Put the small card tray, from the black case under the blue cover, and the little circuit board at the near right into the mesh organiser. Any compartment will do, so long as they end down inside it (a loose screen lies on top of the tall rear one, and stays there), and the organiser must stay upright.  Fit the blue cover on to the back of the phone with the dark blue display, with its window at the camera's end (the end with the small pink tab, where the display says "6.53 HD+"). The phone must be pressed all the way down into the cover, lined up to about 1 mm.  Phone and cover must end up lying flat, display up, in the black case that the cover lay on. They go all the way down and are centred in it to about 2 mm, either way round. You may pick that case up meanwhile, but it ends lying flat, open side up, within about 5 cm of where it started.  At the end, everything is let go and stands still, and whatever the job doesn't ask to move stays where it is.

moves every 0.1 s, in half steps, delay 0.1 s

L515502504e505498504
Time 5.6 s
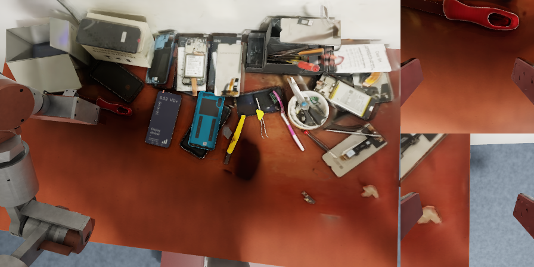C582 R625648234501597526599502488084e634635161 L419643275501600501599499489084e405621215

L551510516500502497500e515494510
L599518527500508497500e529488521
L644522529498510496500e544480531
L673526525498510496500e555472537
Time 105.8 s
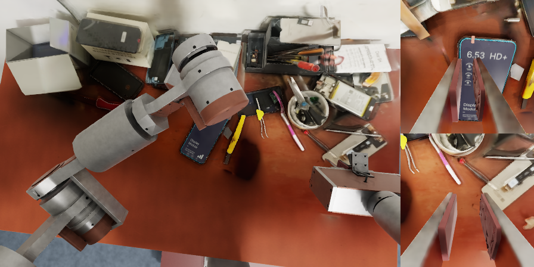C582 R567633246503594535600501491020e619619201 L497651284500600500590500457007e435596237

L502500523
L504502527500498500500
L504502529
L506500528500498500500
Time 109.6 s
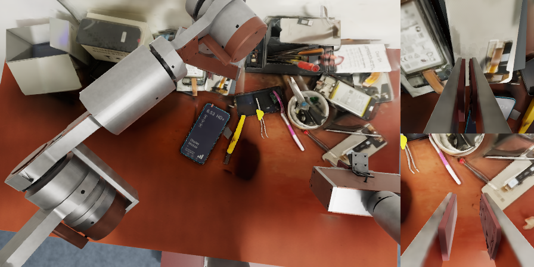C582 R567633246503594535600501491020e619619201 L501653306500600502593500464003e447574244

L502506501508500496500
L499506502508500496500
L502506501510500498500
L500508500510500498500
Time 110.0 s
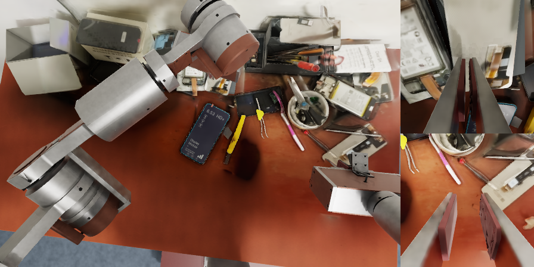C582 R567633246503594535600501491020e619619201 L501653307503600508593500464003e442580243

L500506500508500496500
L500504500
L502504501504500498500
L502504501508500496500
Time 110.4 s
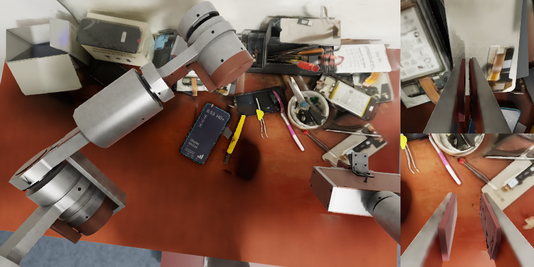C582 R567633246503594535600501491020e619619201 L501654307504599512593501464003e438584242

L502506501508500496500
L500506500508500496500
L502504501508500496500
L500506500508500496500
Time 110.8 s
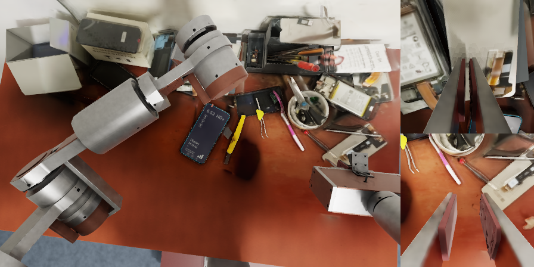C582 R567633246503594535600501491020e619619201 L502655308507598518593500464003e435588241

L502506501508500496500
L502506501508500496500
L501504498
L500504497e503516490
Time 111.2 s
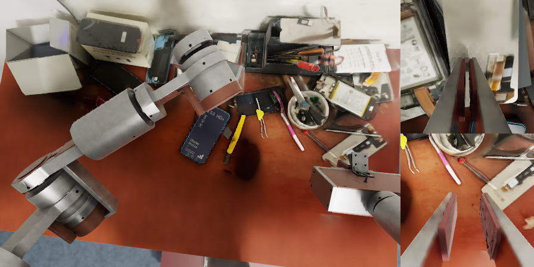C582 R567633246503594535600501491020e619619201 L502656308509597523593500464003e432592240

Le508514491
L501504498
hold
L501502498
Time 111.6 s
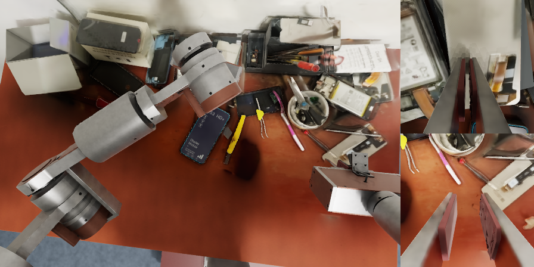C582 R567633246503594535600501491020e619619201 L502657308509597524593500464003e433594239

L501502498
L501504498
L501504498
L501504498
hold
L500502497
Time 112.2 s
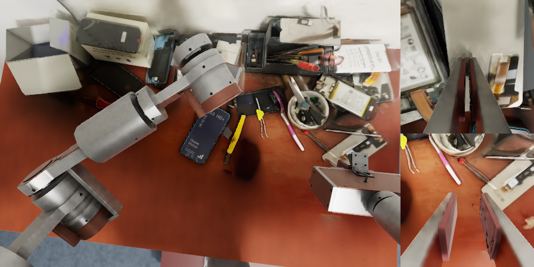C582 R567633246503594535600501491020e619619201 L502658308509597524593500464003e433594239

L501504498
hold
L500502500
hold
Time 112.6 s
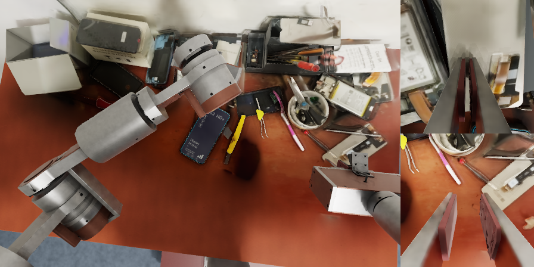C582 R567633246503594535600501491020e619619201 L502658308509597524593500464003e433594238

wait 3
L504500498
L511500496
L508500496
L507500495
L508500496
